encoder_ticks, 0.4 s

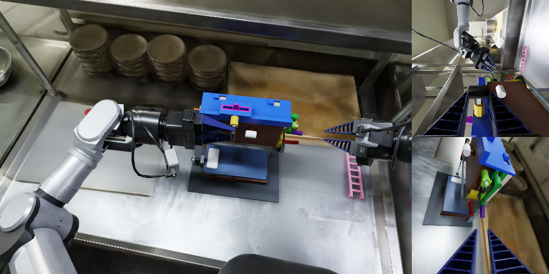R joints -77 -75 59 -69 38 -63 -10, 524 -181 222, 27 81 -53, 89 0 45, 19. L joints -50 58 -27 -79 -26 -65 83, 444 64 283, 2 -100 0, 0 0 -100, 33. Camera 95 54 851, 50 10 -86, 19 -98 0
1173,1198,2717,1262,2480,1329,1933,19,1484,2706,1735,1150,1752,1303,2987,33

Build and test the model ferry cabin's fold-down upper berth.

1173,1198,2717,1262,2480,1329,1933,19,1469,2698,1730,1173,1749,1292,2987,0
